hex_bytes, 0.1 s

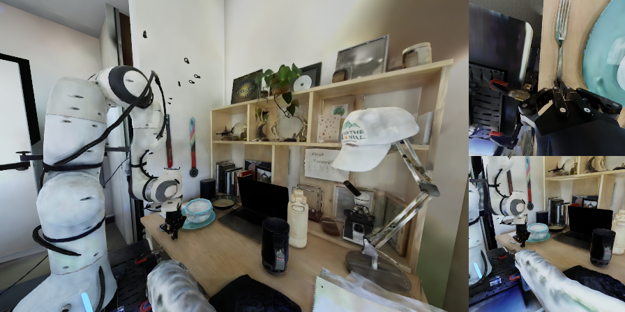R -298 486 685, -2 100 1, 59 1 81, 13. Camera 505, 0 12 99, 100 0 0

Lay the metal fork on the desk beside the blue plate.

800800800800800800FFA
